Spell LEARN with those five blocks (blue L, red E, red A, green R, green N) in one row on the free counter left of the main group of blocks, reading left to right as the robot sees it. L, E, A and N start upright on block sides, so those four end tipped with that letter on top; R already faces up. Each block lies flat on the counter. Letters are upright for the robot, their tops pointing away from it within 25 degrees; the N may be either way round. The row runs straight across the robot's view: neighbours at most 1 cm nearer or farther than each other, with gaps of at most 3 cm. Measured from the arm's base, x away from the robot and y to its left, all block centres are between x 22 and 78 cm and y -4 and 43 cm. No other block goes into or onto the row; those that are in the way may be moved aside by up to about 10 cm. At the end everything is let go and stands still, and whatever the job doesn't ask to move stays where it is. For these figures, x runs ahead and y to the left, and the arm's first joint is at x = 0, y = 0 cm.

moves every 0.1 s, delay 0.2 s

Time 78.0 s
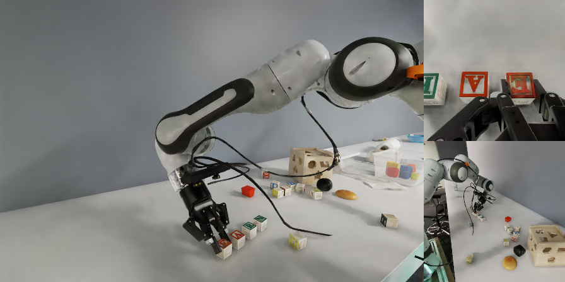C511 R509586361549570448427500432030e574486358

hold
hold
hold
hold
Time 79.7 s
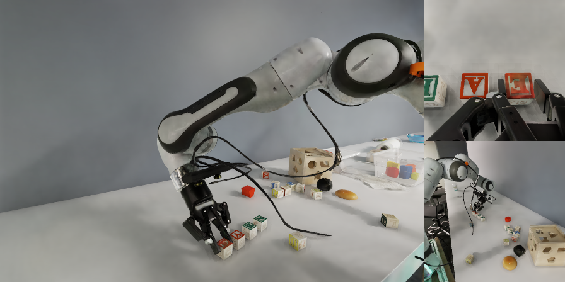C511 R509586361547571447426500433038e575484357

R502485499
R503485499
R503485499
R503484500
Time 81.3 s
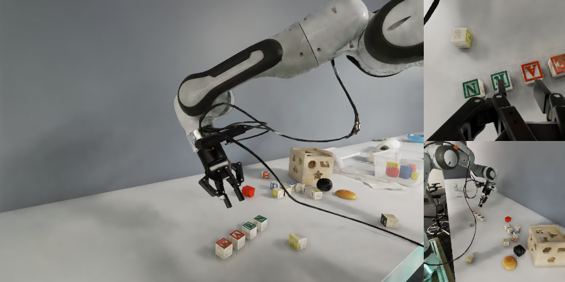C511 R523566388542585469413529461038e589466352

R552499565535519497500
R551498564535519499500
R550498565534520501500
R549497565534520503500
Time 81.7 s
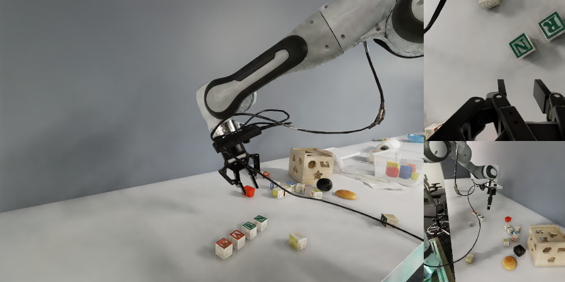C511 R537567409539592491408539494038e599459348

R548496565534520504500
R547497565533520506500
R546497565533520507500
R544501562531518508500
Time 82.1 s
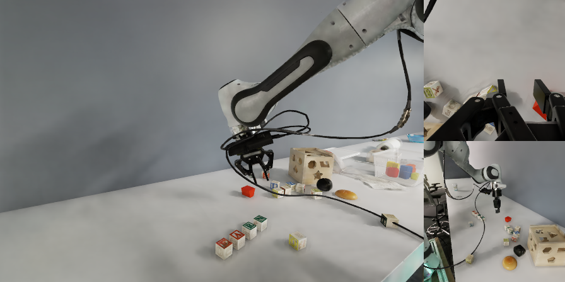C511 R550567427536593512409532525038e606455346

R542504560530517509500
R535510551525514508500
R529514543521512507500
R518517530514507504500
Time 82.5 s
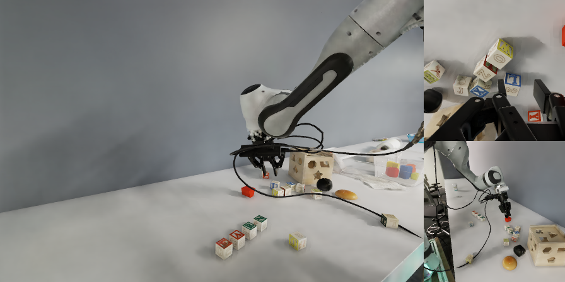C511 R563569446531589533415511551038e611453346

R509518521510503502500
R501513515506500500500
R498507512504499498500
R498502512503498497500
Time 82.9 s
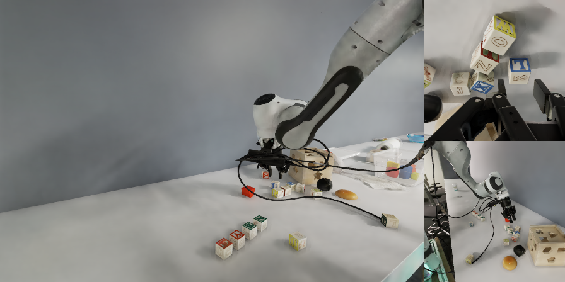C511 R568574451528587539419500559038e612453347

R498499512503497497500
R498498513503497497500
R498498512502497497500
R499499511502498497500
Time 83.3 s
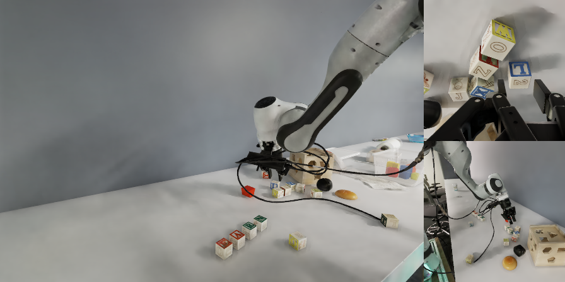C511 R568575451528587540419499558038e611454348

R498499509501499498500
R498500507
R498500503
hold
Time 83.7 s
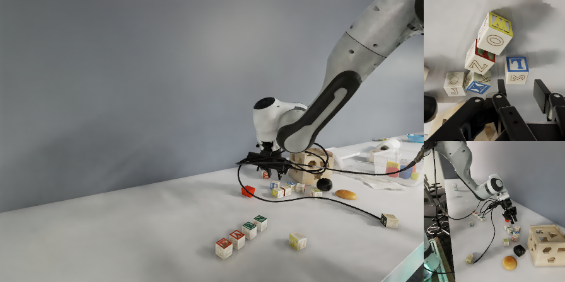C511 R568575454529586542418500558038e611454349

hold
R501499498
R501499498
R502499498
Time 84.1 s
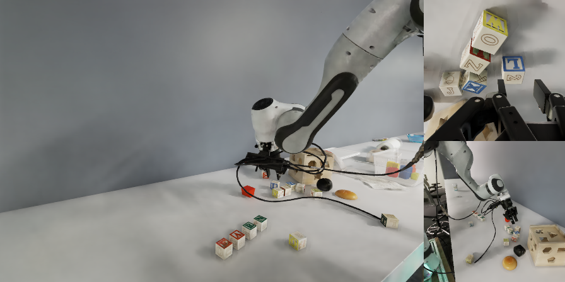C511 R567575454529586542418500557038e610455349

R502499498
R502499498
R501499498
R501499498
R501499498
R500499499
R500498499
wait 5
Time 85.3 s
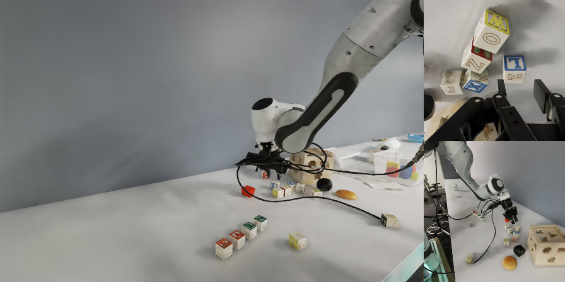C511 R568575454530586542418500557038e610455349

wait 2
R500501498
R501507500
R503512502500502500500
R504516504
R504519505
R503520507
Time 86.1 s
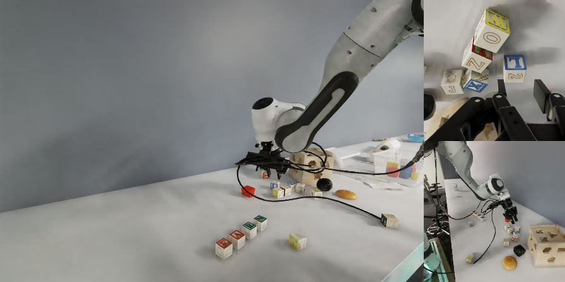C511 R568576454530586541418501558038e610455349

R502519508
R500519509
R500518510
R499518511
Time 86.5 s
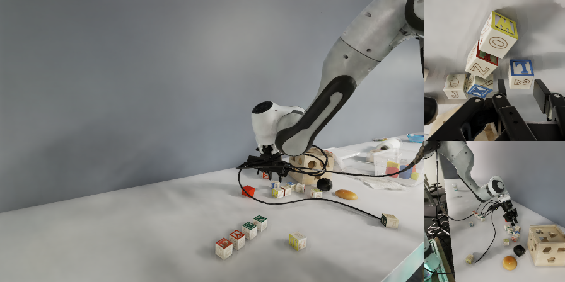C511 R570579454532586540419503558038e608456351

R500517511502501502500
R500517512502501502500
R500517512502501502500
R500517513503501502500
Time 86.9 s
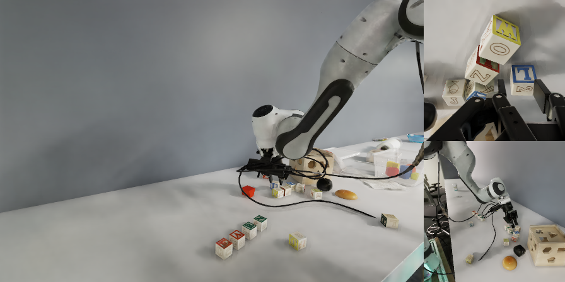C511 R571582454532586540419503558038e607457352

R500519513
R501518512
R501518511
R501517510
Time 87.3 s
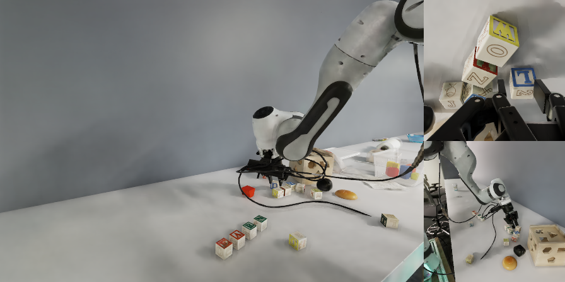C511 R570583455531586540419501559038e607457352

R501517509
R502517509
R502517509
R502517509
R502517509
R500506505502500500509
R499494500502500500509
R496494501502500500507
R493493503
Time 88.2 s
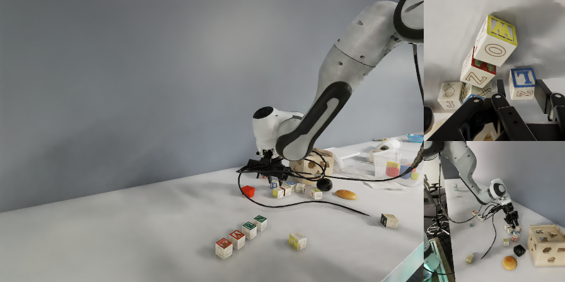C511 R570583456531586540419501559048e607457352

R494495503
R496497502
R497499502
R498500501
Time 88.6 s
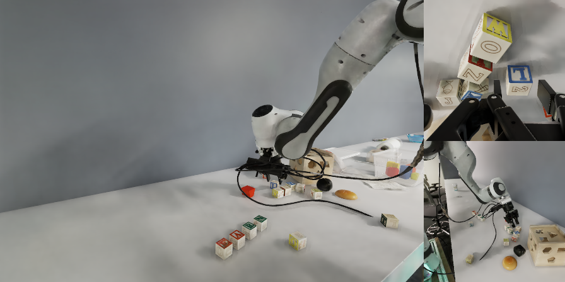C511 R569581456530586541419501559047e607457352

R498500501
R498500501
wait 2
R501501502
R501501502
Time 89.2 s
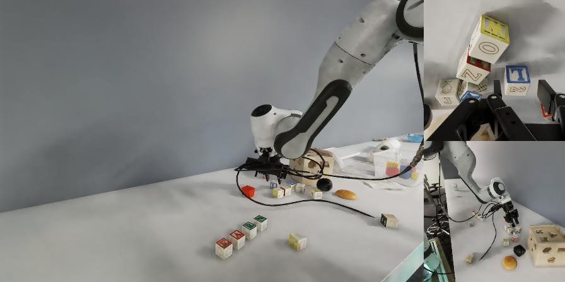C511 R568581456530586541419501559047e607457352

R502501503
R501501502
R501501502
hold
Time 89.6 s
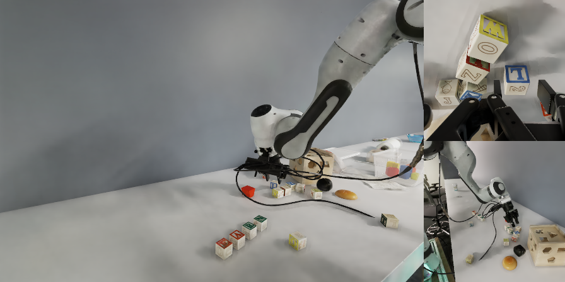C511 R568581456531586542419500559047e607457352

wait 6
R500503503
R501505505499501500500
R501507506499502501500
R501508507
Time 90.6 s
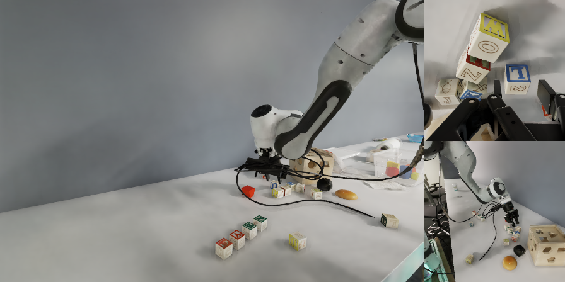C511 R569581456531585542419500559047e607457353

R500509505
R499511504
R498511503
R498512503
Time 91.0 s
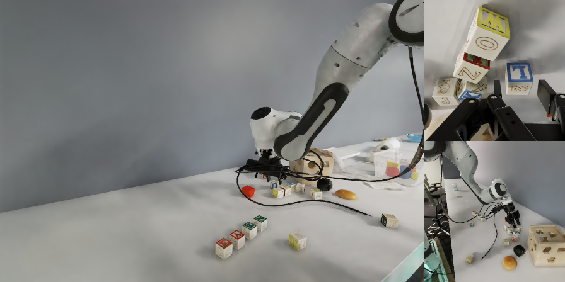C511 R570583458532585541420501560047e605459354

R499512503
R499511504
R499508503
R498505502
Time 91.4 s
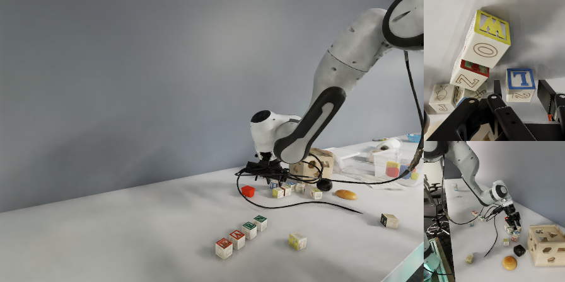C511 R571586459532585541420501560047e604460356

R498502502
R497501501
R497501501
R498501501
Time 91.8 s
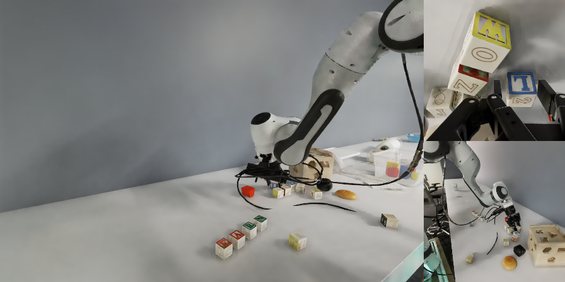C511 R571587459532585541420501560047e604460356

hold
hold
hold
hold
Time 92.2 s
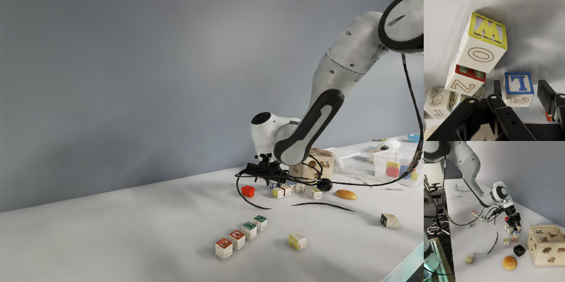C511 R570587460531586541420500560047e604460356

hold
hold
hold
hold
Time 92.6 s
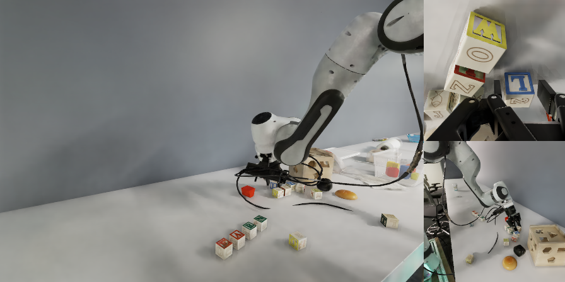C511 R570587460531586541421500561047e604460357

R499500499500500499460
R499499499500500499460
R500499499500500499460
R500499499500500499466
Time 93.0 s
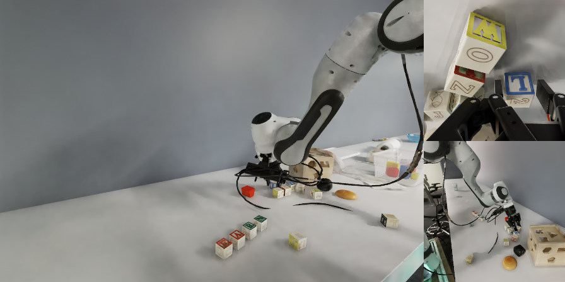C511 R570587460531586541421500561032e603460356

R501496499500500499470
R501493499500500499470
R501490499500500499470
R501486499
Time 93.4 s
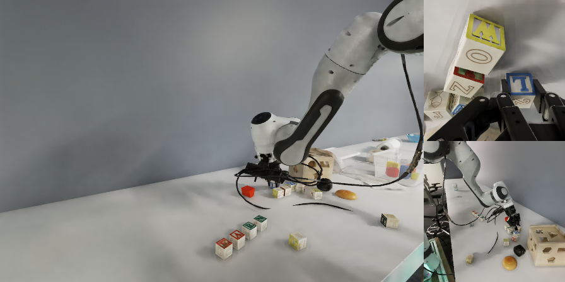C511 R570587460531586541420500561030e603460356

R502483499
R503481498
R503480497
R503480497
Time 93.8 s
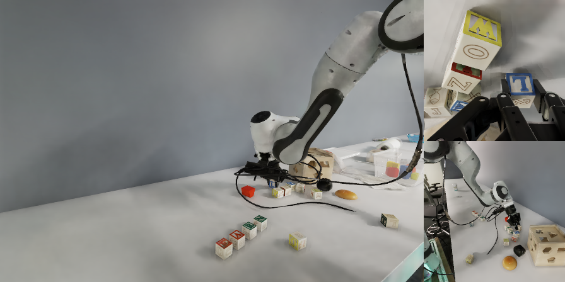C511 R569585460531586541420500560030e604460356

R503480496
R503480496
R503475496
R503470495
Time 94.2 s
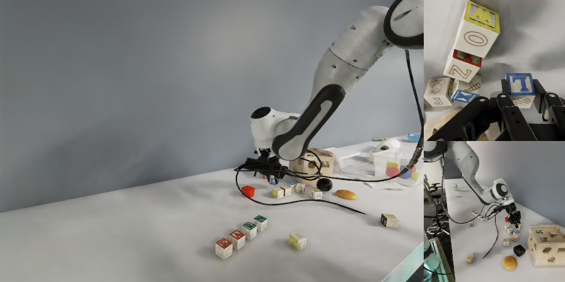C511 R569581460531586541420500560030e606458354

R496463485495498497490
R489459474490495495490
R476463456483491492490
R466468444478487489490
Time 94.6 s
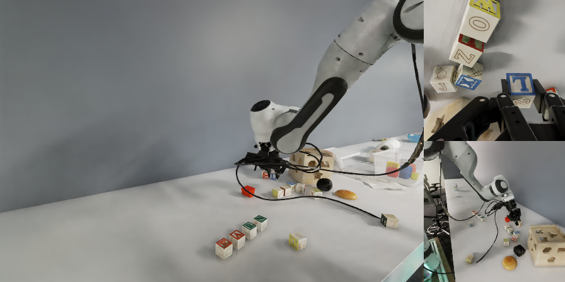C511 R569575458532587538419504559030e607457352

R459477435474484488490
R457485433472483488490
R457490434471482489490
R458494437471482490490
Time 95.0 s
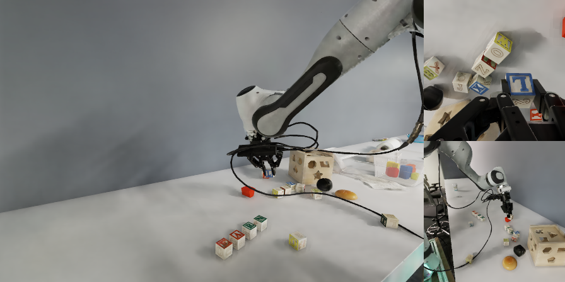C511 R557568439537591521413526543030e606456348

R457497439470482491490
R456499441470483491490
R455499442469483492490
R454499442469483493490
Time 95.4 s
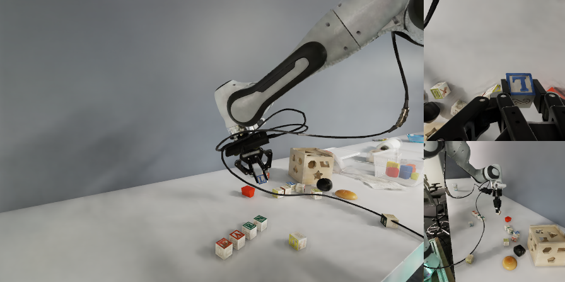C511 R543566417543590499411542514030e600459348

R453498443468483495490
R453497443468484496490
R453497444468485498490
R453497444468485499490
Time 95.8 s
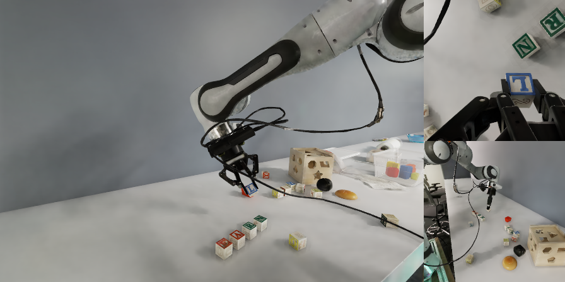C511 R528566393550583475413545478030e588467351

R453497444468486500490
R452497445468487500490
R451499445467488502490
R451502446467488503490
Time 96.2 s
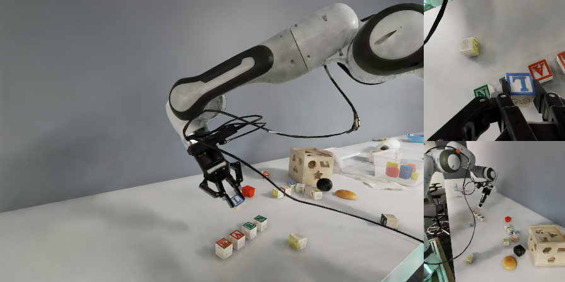C511 R516566374554574459418534454030e578478354

R453509449468490504490
R455515453470491504490
R465526468477494503490
R474535481484497502490
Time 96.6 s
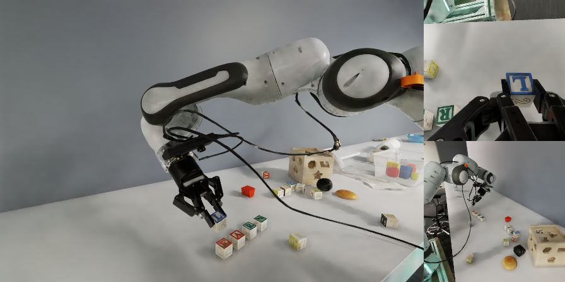C511 R501568352558557441425508434030e566499356

R485535496491499501490
R492529505496501500490
R498519512
R501512514
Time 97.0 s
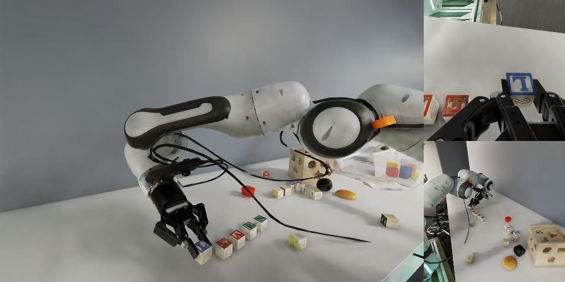C511 R496580346559551437427500431030e561515356

R506507516
R508506519
R510507520502502499490
R511509520503502499490
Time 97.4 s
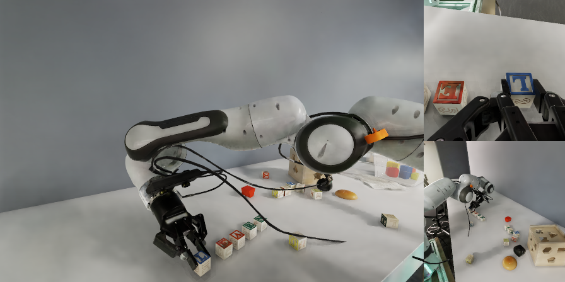C511 R496584347559550436427498431030e560520356

R510507517503502499490
R509504515503502499490
R508501514504501499490
R507501513504501498490
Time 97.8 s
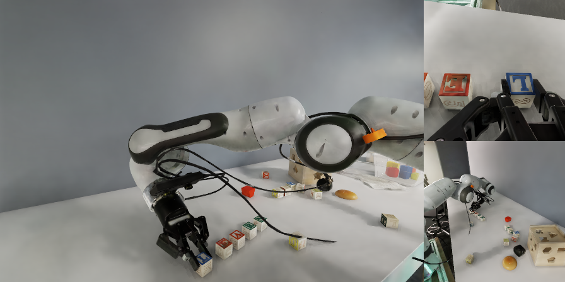C511 R497586349558550435427497432030e560520357

R507501513504501498490
R507501513504501498490
R507501513504501498490
R506501510503501498490
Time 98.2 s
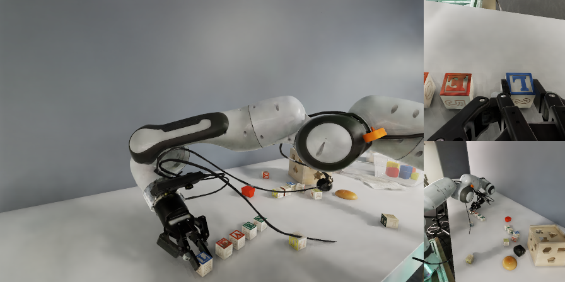C511 R497586350558550435427497432030e561519358

R505500506503501498490
R504500503
R502500501
hold
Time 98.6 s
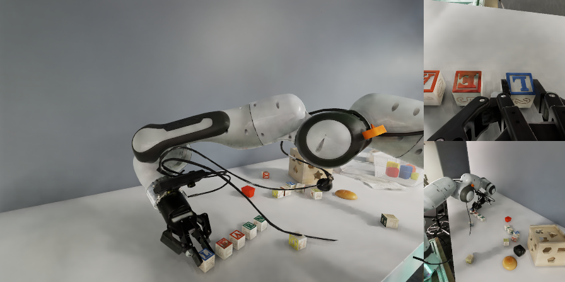C511 R499586352558551436426499433030e561518359

hold
hold
hold
hold
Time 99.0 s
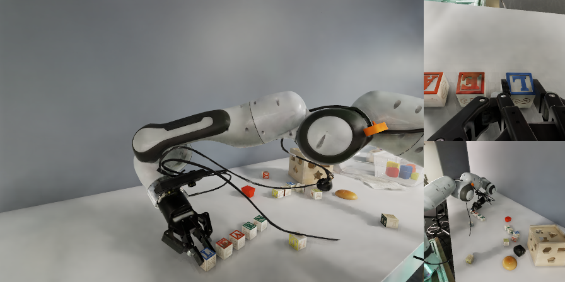C511 R499586352558551437426500433030e562517359

R499500499500500501514
R499500499499500501512
R499500499499500501512
R500499499499500500506
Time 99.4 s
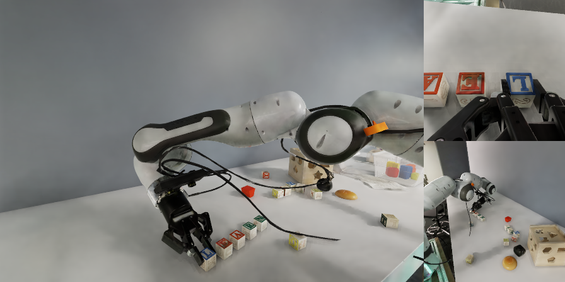C511 R499586352558552437426501433036e562517359

R500497500
R499496500
R499492500
R499488500
R499483500
R500480500
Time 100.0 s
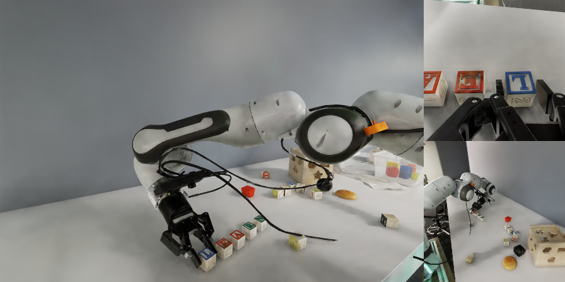C511 R499586352558552437426501433042e562516359

R501478499
R501478499
R501478498
R501477498
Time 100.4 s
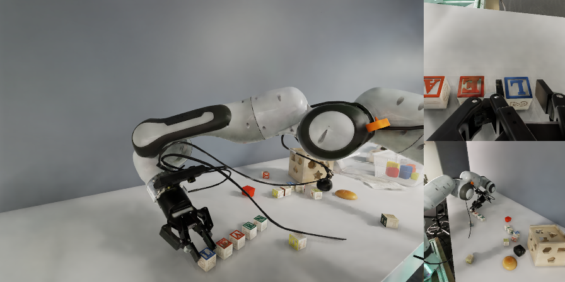C511 R498582352557553437426500433042e562514359

R499472500501501501500
R497466502503501503500
R493462507509501509500
R489462511515501513500
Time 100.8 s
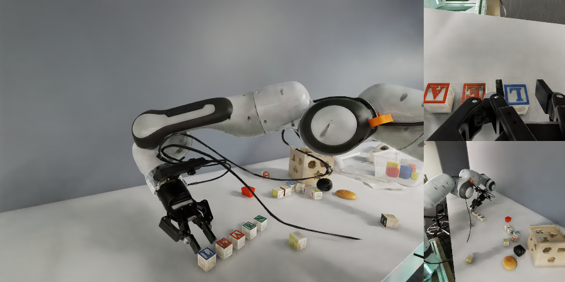C511 R497575353556556438426499432042e564507358

R489468515519500516500
R493475516520500516500
R499484513517499513500
R503493511514498510500
